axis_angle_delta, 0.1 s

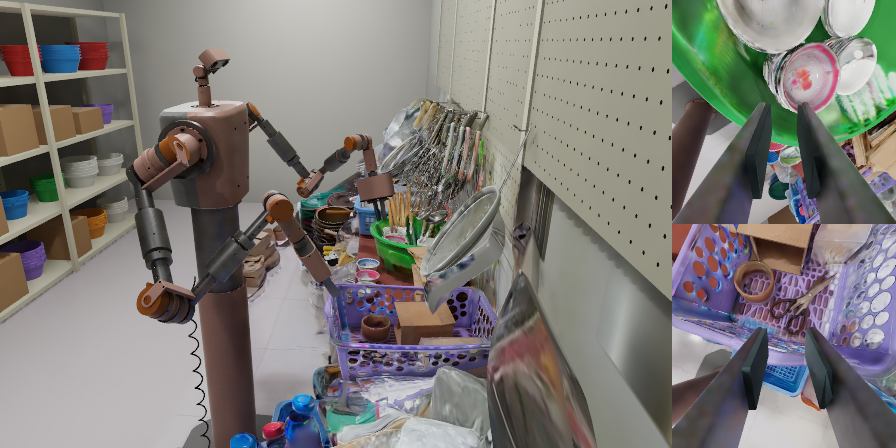R 445 -403 214, 46 18 -87, 38 -93 0, 26. L 563 224 199, 23 -25 -94, 85 -43 32, 16. Camera 573 -1559 819, -10 93 -34, 99 10 0

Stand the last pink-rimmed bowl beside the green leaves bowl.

right rotation: -0.39 0.87 0.30 0.1; gripper: 2.6
left position: 0.9 0.2 -1.9; rotation: -0.90 0.44 0.06 0.3; gripper: 1.5
